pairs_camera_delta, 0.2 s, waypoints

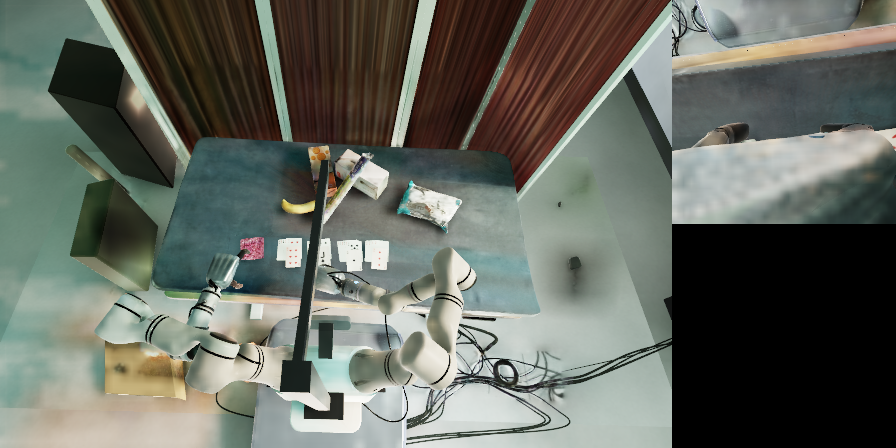R -21 202 1317, 7 33 94, -98 -16 13, 69, tips -24 82 139, -31 140 144, -31 81 87, -46 85 74, -65 86 72. L -308 152 1248, 46 14 88, 20 -98 6, 100, tips 8 67 148, 18 157 145, 23 83 92, 38 90 76, 56 92 67. Camera 1329, -2 -47 -88

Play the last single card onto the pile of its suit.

R: position x=+24 y=+13 z=-12 rotation rx=-1.0 ry=+0.2 rz=+1.7 grip=+8 thumb thumb_x=+0 thumb_y=+0 thumb_z=+0 index index_x=+0 index_y=-1 index_z=+0
